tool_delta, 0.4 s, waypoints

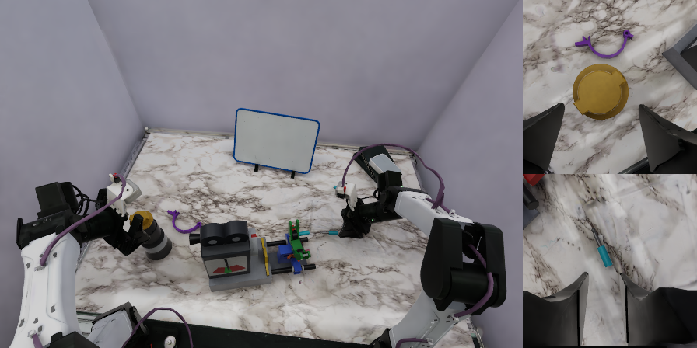R 281 754 403, -61 75 23, 47 11 87, 36. L -307 637 337, 45 64 63, 81 0 -59, 87. Camera 810, 2 78 63, 100 -3 0

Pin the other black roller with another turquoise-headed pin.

R510499494522505458501 L500500500500500500499
